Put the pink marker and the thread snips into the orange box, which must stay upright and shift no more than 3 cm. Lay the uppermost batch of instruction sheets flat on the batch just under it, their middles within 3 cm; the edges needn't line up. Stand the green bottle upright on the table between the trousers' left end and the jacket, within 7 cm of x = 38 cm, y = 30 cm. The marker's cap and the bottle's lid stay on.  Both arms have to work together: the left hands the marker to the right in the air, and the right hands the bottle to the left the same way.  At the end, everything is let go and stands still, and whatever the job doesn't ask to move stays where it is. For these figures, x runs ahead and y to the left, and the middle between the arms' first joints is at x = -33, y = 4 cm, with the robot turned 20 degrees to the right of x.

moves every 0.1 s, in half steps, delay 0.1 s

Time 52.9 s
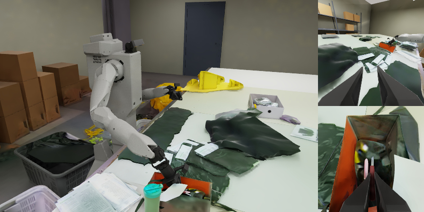C520 R532700489556581485473500404010e423640571 L545654705534508406407488465035e442687814

R508496506
R508496504
R503498503
hold
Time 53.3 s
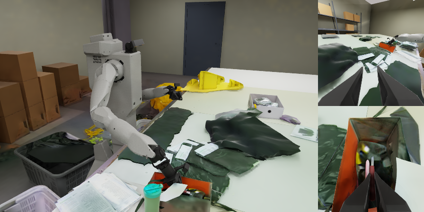C520 R533699490557581485474501403010e423640571 L545654705534508406407488465035e442687814

hold
hold
R500502500500500500540
R500500500500500500540
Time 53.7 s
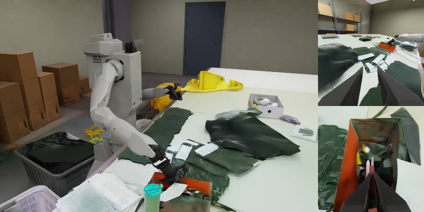C520 R533699490557581485474501403013e423640571 L545654705534508406407488465035e442687814

R499500498500500500538
R500500500500500500518
R500500500500500500505
hold
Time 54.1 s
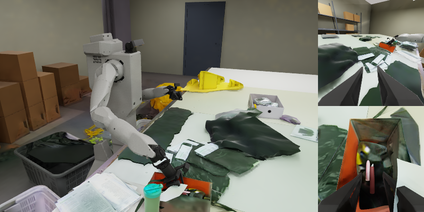C520 R533699490557581485474501403052e423640571 L545654705534508406407488465035e442687814

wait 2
R490478501498500494500
R480454505497500491500
R458432508495500487500
R436418499493504486500
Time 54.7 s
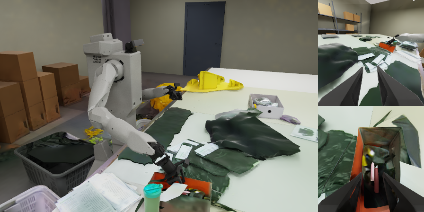C520 R534694493562577486476501403053e417640570 L545654705534508406407488465035e442687814

R426426507495504485500e373458484
R420438520496504482500e366448486
R413450531498504482500e356436490
R416462532498506484500e368434492
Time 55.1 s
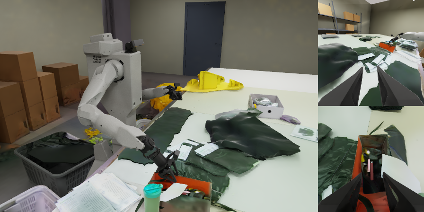C520 R525683492568571482473501404053e402636568 L545654705534508406407488465035e442687814

R422468532499506485500e378432492
R430470531498504488500e392432494
R436472529498504488500e402432494
R441478530499504490500e411434496
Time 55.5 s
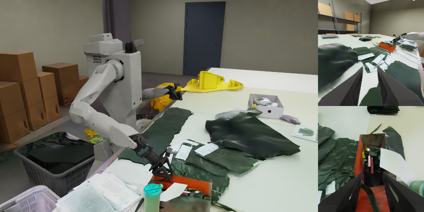C520 R518681494571567480471503404053e392632568 L545654705534508406407488465035e442687814

R441488532501504491500e418438497
R446494532501504491500e425444499
R449498531500504494500e430450501
R451498530500504494500e434458505
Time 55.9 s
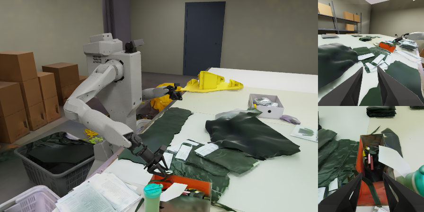C520 R513679496573565479469504405053e384627568 L545654705534508406407488465035e442687814

R455500529500504494500e441468508
R454504531502504493500e441482513
R448506531502504493500e436500523
R451508528502504495500e442506523
